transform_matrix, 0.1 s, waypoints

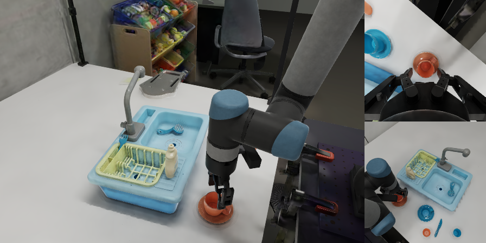R 377 79 69, 1 -1 -100, -57 82 -2, 70. Camera 282 541 642, 31 -75 -59, -92 -39 0
matrix: -0.824 -0.567 0.014 0.377 -0.567 0.824 -0.013 0.079 -0.004 -0.019 -1.000 0.069; gripper: 0.070

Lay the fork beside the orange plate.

matrix: -0.915 -0.398 0.069 0.377 -0.401 0.915 -0.040 0.081 -0.047 -0.065 -0.997 0.099
